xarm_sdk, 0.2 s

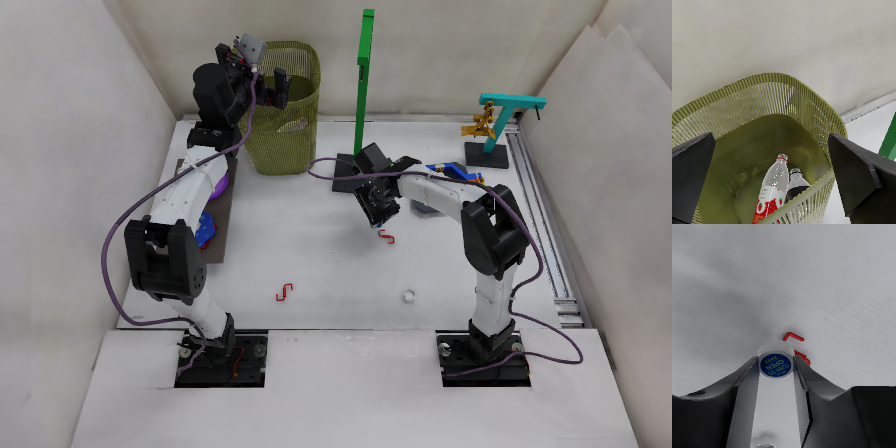R 329 -72 59, 26 14 -96, 47 -88 0, 28. L 522 185 386, 91 -42 8, -41 -90 -13, 90. Camera -190 44 943, 50 -1 -87, -1 -100 0
right.set_servo_cartesian([328.8, -71.7, 58.5, -179.9, -17.1, 28.1])
right.set_gripper_position(268)
left.set_servo_cartesian([521.8, 184.8, 385.7, -58.4, -81.4, -146.0])
left.set_gripper_position(849)

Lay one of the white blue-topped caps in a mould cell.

right.set_servo_cartesian([353.9, -105.7, 74.8, -180.2, -16.4, 37.2])
right.set_gripper_position(172)
left.set_servo_cartesian([521.7, 184.7, 385.6, -58.6, -81.4, -145.9])
left.set_gripper_position(850)
